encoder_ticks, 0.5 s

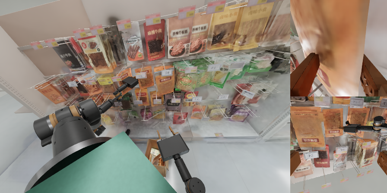R joints 111 -126 43 59 76 -9 -93, 378 270 799, 45 89 5, -89 46 -1, 72. L joints -94 -52 73 -80 20 -20 122, 621 797 905, 99 5 9, -5 100 1, 33. Base. Head 49 43. Camera 126 40 1356, 45 64 -62, 73 -66 -16
3306,616,2542,2719,2914,1944,995,72,981,1452,2880,1143,2278,1823,3435,33,0,0,2048,2603,2538

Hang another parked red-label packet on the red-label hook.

3306,616,2542,2720,2914,1944,995,72,1023,1443,2847,1106,2280,1828,3430,33,0,0,2048,2602,2538
